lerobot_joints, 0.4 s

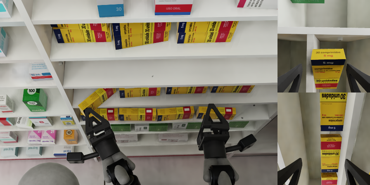R joints 37 36 -29 -109 105 -30 -31, 338 -137 -92, 99 -1 -10, -10 0 -99, 67. L joints 36 15 -22 -94 113 -41 -46, 352 196 -121, 90 44 -1, 1 2 100, 67. Camera 16 70 810, 40 -1 -92, -3 -100 0
{"right_j1.pos": 36.9, "right_j2.pos": 35.7, "right_j3.pos": -28.8, "right_j4.pos": -109.4, "right_j5.pos": 105.3, "right_j6.pos": -30.3, "right_j7.pos": -30.9, "right_grip.pos": 74, "left_j1.pos": 35.7, "left_j2.pos": 15.4, "left_j3.pos": -22.2, "left_j4.pos": -94.2, "left_j5.pos": 113.0, "left_j6.pos": -40.9, "left_j7.pos": -46.0, "left_grip.pos": 75}

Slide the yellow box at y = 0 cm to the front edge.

{"right_j1.pos": 36.9, "right_j2.pos": 35.4, "right_j3.pos": -28.9, "right_j4.pos": -108.6, "right_j5.pos": 105.1, "right_j6.pos": -30.3, "right_j7.pos": -31.4, "right_grip.pos": 75, "left_j1.pos": 37.1, "left_j2.pos": 24.7, "left_j3.pos": -25.6, "left_j4.pos": -103.2, "left_j5.pos": 110.7, "left_j6.pos": -41.0, "left_j7.pos": -38.4, "left_grip.pos": 76}
